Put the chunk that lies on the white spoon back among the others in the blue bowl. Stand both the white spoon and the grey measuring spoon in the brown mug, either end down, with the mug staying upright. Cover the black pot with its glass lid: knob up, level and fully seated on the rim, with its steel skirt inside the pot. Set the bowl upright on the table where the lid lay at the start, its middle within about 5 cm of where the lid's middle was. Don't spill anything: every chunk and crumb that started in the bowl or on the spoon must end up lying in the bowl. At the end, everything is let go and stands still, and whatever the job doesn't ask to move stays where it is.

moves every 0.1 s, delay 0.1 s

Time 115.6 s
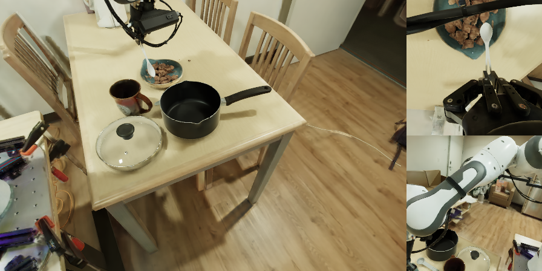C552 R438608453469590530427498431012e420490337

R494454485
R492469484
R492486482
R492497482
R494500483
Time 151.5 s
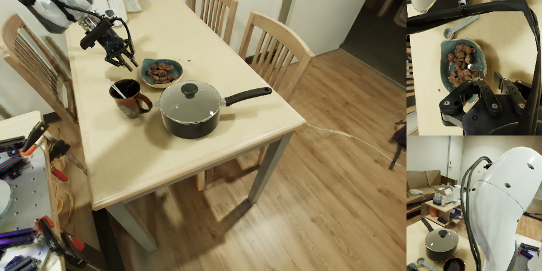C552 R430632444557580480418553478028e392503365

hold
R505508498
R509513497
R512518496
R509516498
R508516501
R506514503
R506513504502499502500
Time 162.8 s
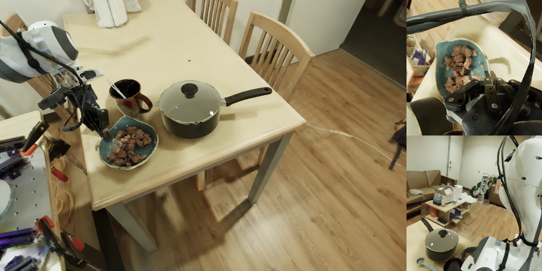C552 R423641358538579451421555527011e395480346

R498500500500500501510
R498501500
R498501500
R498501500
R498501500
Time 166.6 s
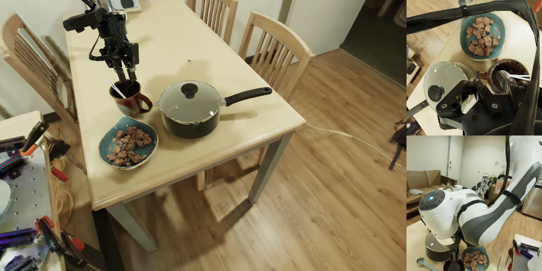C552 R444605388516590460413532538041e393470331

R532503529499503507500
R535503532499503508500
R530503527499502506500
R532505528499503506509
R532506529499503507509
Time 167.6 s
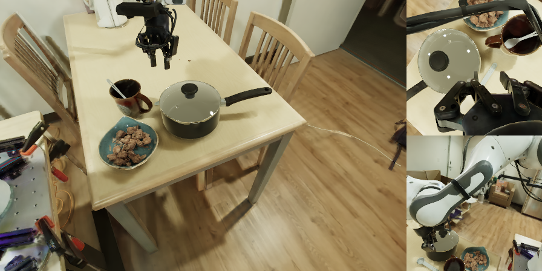C552 R466607408498594466411514544050e410486343

R527509526499502506500
R528513527499502506507
R528517529500502506507
R528518530500503506505
R526528527500503506500
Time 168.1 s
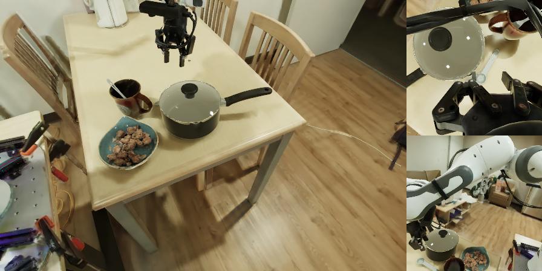C552 R476611417490595469412505546058e417499348

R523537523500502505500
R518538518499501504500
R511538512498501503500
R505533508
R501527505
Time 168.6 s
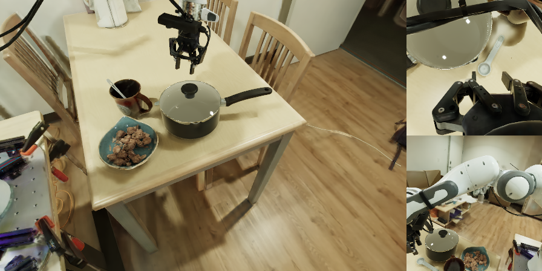C552 R483623423484595472412499548058e424517353

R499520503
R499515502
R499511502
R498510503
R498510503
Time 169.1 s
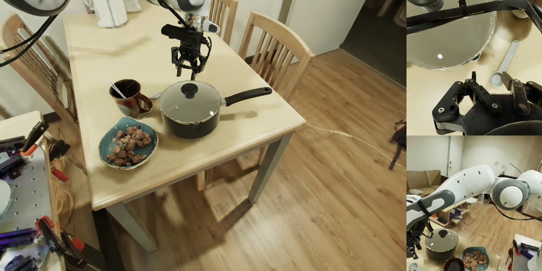C552 R483631423482594472413498549058e425524354

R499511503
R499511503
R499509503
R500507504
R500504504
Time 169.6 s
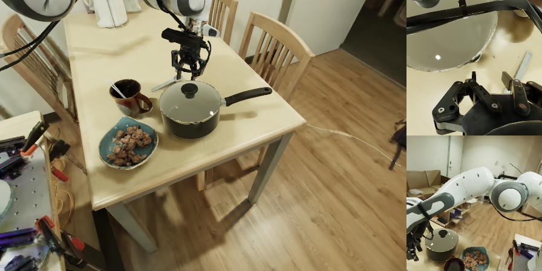C552 R483634422481594471413498549058e425526355

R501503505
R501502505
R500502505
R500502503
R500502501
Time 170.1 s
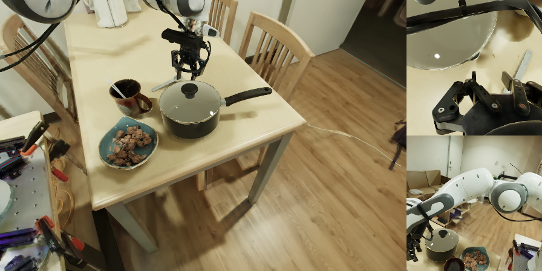C552 R483634423482594471413498549058e425527355

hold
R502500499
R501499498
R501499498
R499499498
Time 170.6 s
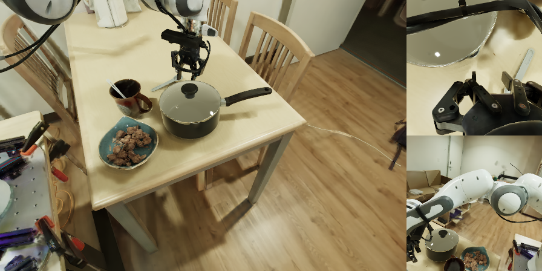C552 R483635424484594470412500548058e424528356

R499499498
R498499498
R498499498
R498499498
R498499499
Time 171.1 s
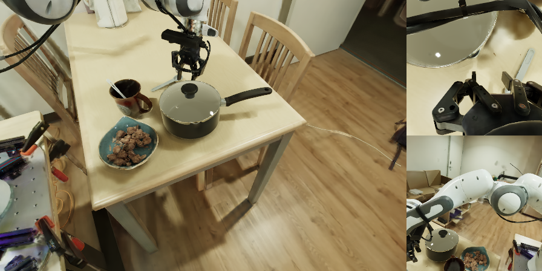C552 R483635423484594470413500548058e424528356

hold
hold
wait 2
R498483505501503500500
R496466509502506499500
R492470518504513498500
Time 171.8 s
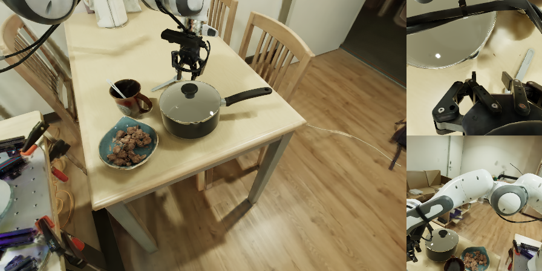C552 R483634424483594470413500550058e424528356

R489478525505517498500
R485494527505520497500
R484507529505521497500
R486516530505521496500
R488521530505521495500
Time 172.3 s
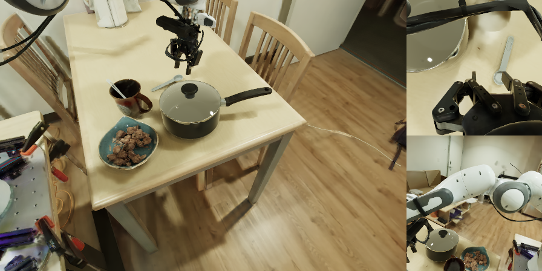C552 R479628432480596478426500568058e423525357

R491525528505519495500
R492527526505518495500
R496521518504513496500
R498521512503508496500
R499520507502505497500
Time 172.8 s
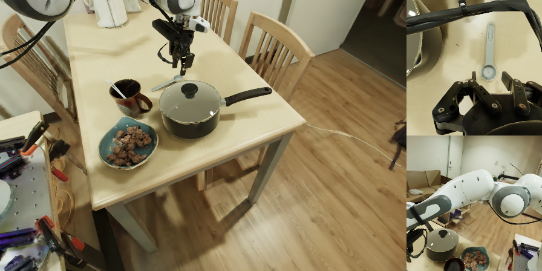C552 R474635440481597486442500582058e421528359

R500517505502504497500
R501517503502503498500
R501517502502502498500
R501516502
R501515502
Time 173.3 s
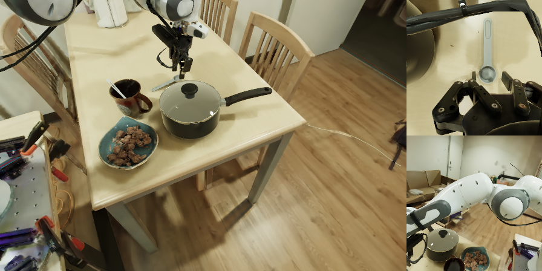C552 R473640441481597487446500584058e421530359

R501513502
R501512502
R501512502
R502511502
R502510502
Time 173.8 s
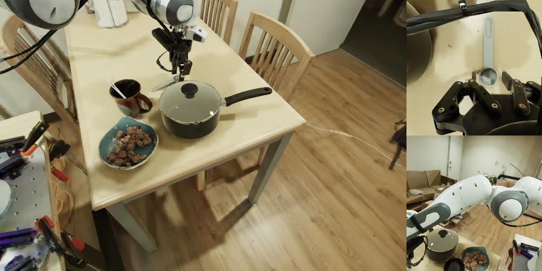C552 R473643441481597488446500584058e421532359

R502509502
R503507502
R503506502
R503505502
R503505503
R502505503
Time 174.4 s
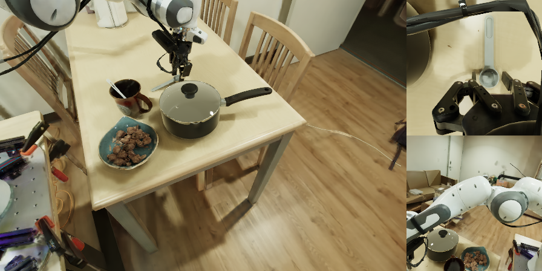C552 R473644441481597488446500584058e421532359

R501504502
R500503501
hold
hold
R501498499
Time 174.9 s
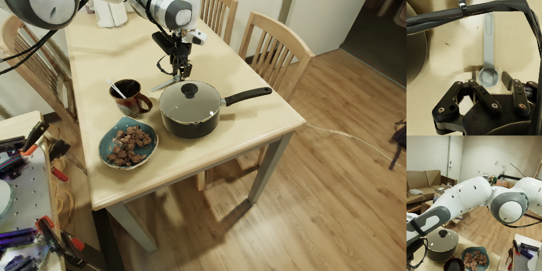C552 R473646442483598489446500584058e421532360

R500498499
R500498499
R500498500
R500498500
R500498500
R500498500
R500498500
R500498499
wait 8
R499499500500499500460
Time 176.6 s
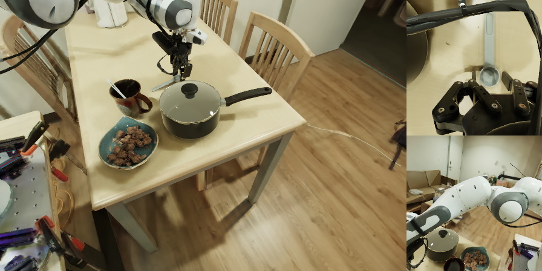C552 R473646441483598489446500584058e421532360

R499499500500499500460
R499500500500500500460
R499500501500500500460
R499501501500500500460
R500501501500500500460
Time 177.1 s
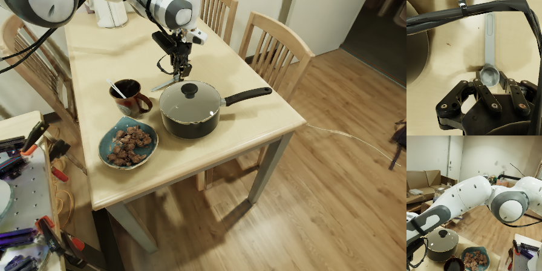C552 R473645441483598489446500584042e421531360

R500500501500500500460
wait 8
R502480502500501499490
R505459503501502498490
R500448495503507495490
R492445484504513491490
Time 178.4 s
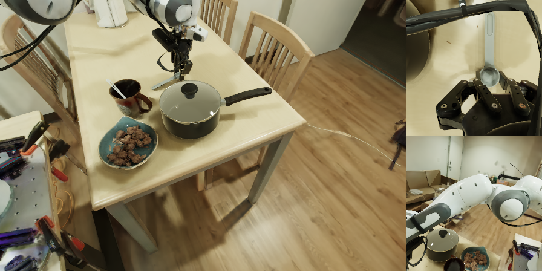C552 R474641443484598491446499584042e420528359

R484450472505518488490
R478456461505521486490
R470462451503522485490
R464470442502523486490
R461475439501523485490
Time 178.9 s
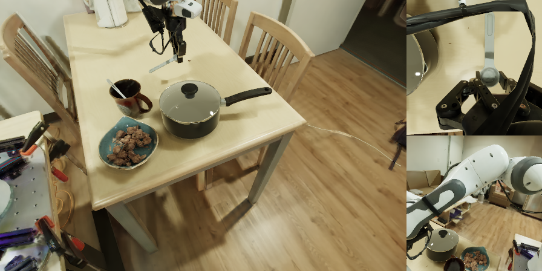C552 R474621442499600502463497593042e413502354

R465473443501523483490
R470466450502522481490
R472462456502522481490
R473460460502521481490
R475461462502521481490
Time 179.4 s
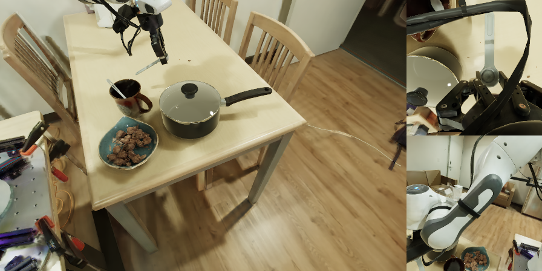C552 R464612426520598500490502599042e396482346

R476462464502521481490
R477463465502521481490
R477464466501521482490
R477464465499521482490
R478464466498521482490
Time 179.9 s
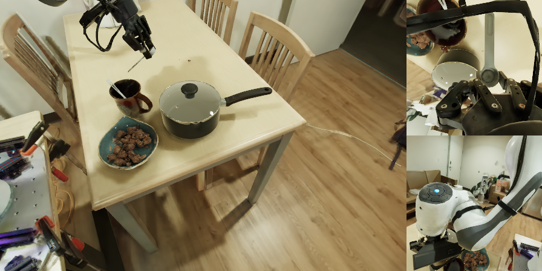C552 R455599414541591492516502599042e383471338

R480464467497521482490
R481466468496520482490
R483467469495520481490
R484469470494520481490
R484471471494520481490
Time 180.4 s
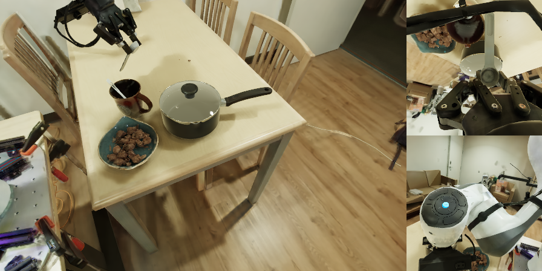C552 R447588402554580473542503591042e376466331

R485474473493519482490
R486475476492519482490
R488479479492518483490
R487485482491517484490
R488498486492516486490
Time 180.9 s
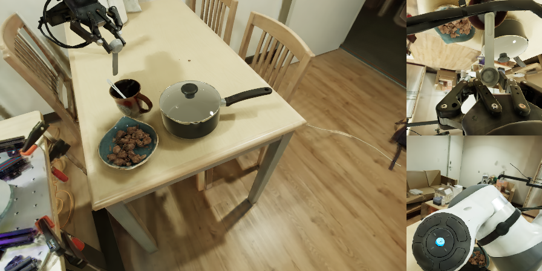C552 R439580389558565451563503578042e372466331

R489509490492514487490
R493523496494511490490
R496532500495509491490
R499541504497506493490
R501546507498504494490
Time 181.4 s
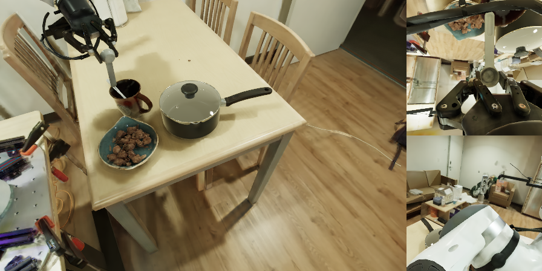C552 R435585383556554437573502568042e369471339

R502536510500502496490
R504538511501501497490
R504537512502501498490
R504537512503501499490
R504529511
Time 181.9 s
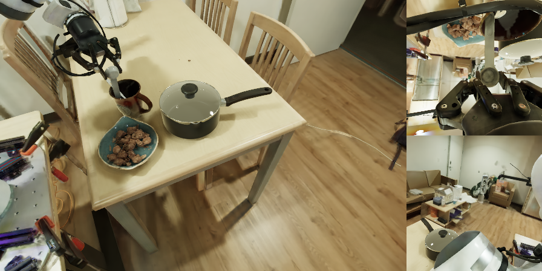C552 R434598382557550435575502566042e367477348

R503527511e494519519
R503524511e493518518
R503523511
R504520510
R504518510
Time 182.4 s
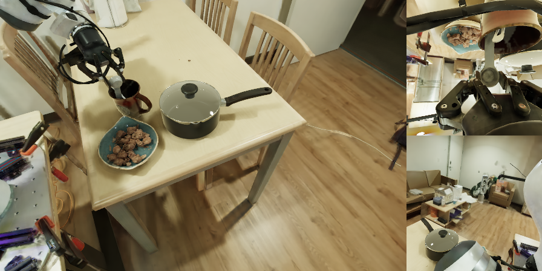C552 R434605382556551434575502566042e366482353

R504517510
R503516510
R503516510502500498490
R503514510502500498490e490514512
R503512510502500498490e490513510
